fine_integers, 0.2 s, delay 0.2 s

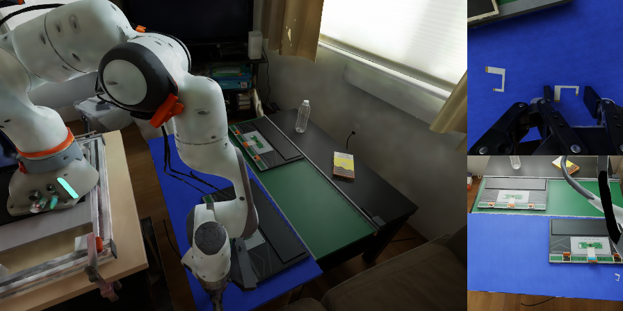R 302 -358 32, 0 0 -100, -21 -98 0, 46. Camera 236 -642 856, 30 69 -66, 92 -40 0
30212,-35834,3170,-31221,3351,49,4605

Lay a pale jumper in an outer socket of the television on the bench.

30270,-35912,3188,-31231,3364,-67,3372
